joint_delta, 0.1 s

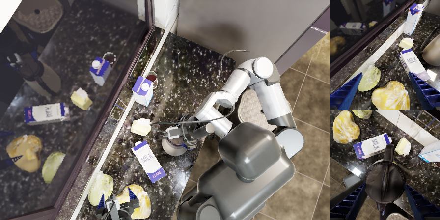R joints -103 -42 56 -122 -91 83 -47, 271 67 285, 19 38 -91, 90 -43 1, 84. L joints 66 50 70 -131 124 52 137, 240 419 285, 75 -29 -59, -39 -92 -4, 103. Camera 159 244 1541, 18 -15 -97, -61 -79 1

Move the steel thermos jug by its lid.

R513503491502483490429459
